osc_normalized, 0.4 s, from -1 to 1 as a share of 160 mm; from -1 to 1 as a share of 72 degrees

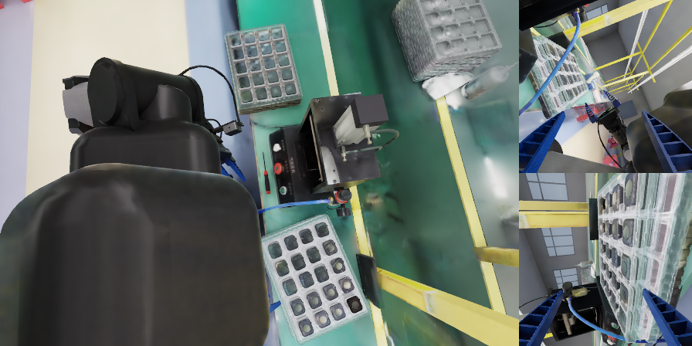R 146 -219 145, 93 24 -26, -25 -7 -97, 102. L 85 137 209, 52 -85 11, -32 -8 94, 102. Camera 142 3 923, 2 19 -98, 99 -12 0

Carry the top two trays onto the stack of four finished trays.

done
